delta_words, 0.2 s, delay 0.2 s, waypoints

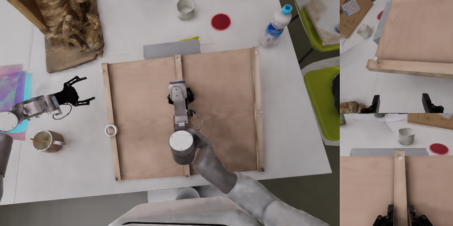R -30 715 284, -5 46 89, 100 0 5, 23. L -372 697 283, 73 46 50, 26 50 -83, 69. Camera 851, -9 96 25, 100 9 0

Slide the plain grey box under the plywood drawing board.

R up 1 away 1 tipaway 0 open 21 L right 0 tipaway 0 open 1
